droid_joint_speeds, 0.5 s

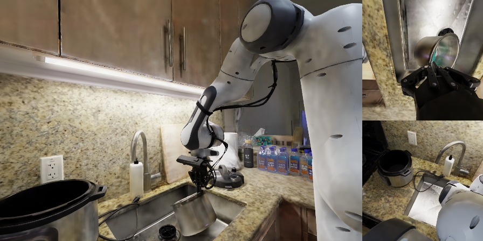R joints 5 4 -23 -140 3 144 69, 467 -151 214, 1 0 -100, 100 1 1, 8. Camera 35 401 541, 70 -71 1, -71 -70 -3

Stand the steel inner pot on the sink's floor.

[-0.03, -0.04, -0.02, -0.24, -0.01, 0.20, -0.05, 0.99]
